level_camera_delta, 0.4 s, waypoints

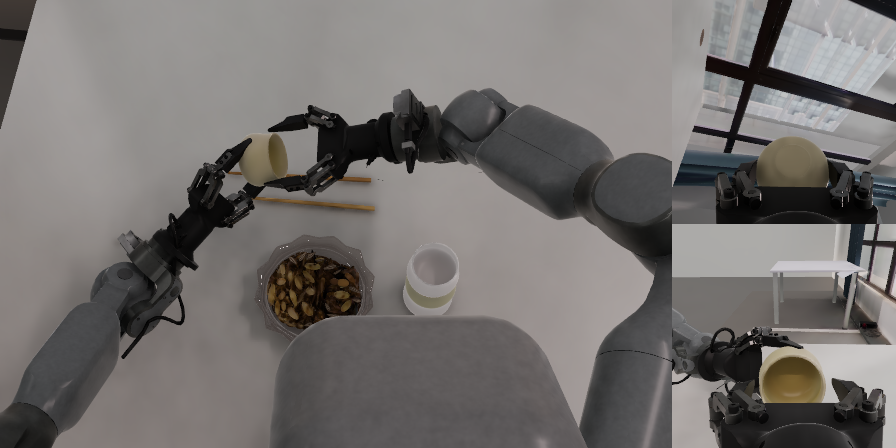R -95 1153 636, -93 36 3, 3 -1 100, 88. L -112 1161 642, 67 -26 69, -37 -93 0, 75. Camera 1373, 0 91 42, 100 0 0

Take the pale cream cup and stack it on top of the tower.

R477511499500500500497 L501501499500501501459
